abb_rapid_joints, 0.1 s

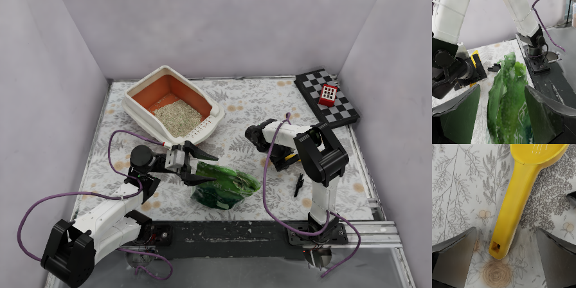R joints 32 112 68 -62 42 112, 294 -226 27, 19 -68 -71, -96 -27 1, 76. L joints -28 53 23 46 68 -3, 138 50 266, -12 -99 9, -98 10 -20, 57. Camera -188 26 957, 51 2 -86, 0 -100 -2
T_ROB_R: MoveAbsJ [31.6,112.3,68.1,-61.6,41.7,112.5], vmax, fine, tool0;
T_ROB_R: g_MoveTo 75.7;
T_ROB_L: MoveAbsJ [-28.5,53.3,22.7,45.7,68.1,-3.3], vmax, fine, tool0;
T_ROB_L: g_MoveTo 57.0;

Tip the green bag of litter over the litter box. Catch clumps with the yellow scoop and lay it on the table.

T_ROB_R: MoveAbsJ [31.6,112.4,66.9,-60.6,41.5,112.4], vmax, fine, tool0;
T_ROB_R: g_MoveTo 33.9;
T_ROB_L: MoveAbsJ [-28.5,53.2,22.9,45.6,68.1,-3.4], vmax, fine, tool0;
T_ROB_L: g_MoveTo 15.4;
